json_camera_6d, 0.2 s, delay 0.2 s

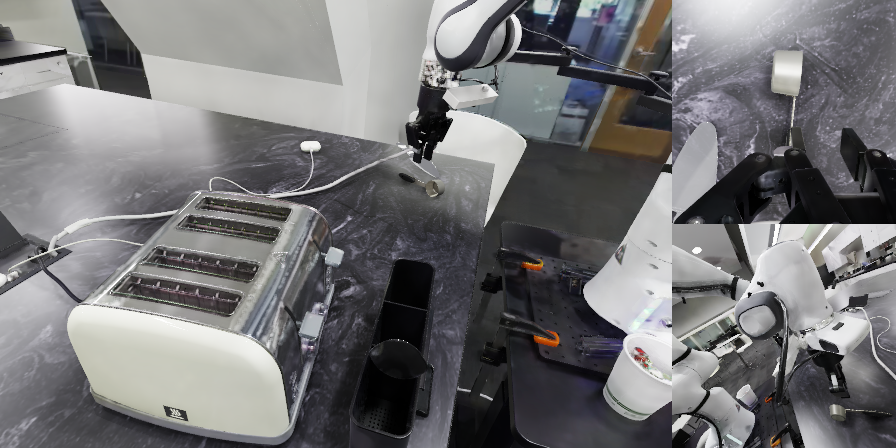R 209 -162 897, -6 83 55, -79 29 -53, 33. Camera 464, 4 -82 -57
{"arm": {"position": [0.209, -0.162, 0.897], "rotation": [0.604, 0.470, -0.644, -0.795, 0.290, -0.533], "gripper": 0.033}}

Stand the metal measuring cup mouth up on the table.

{"arm": {"position": [0.216, -0.154, 0.914], "rotation": [0.552, 0.488, -0.676, -0.833, 0.288, -0.473], "gripper": 0.033}}
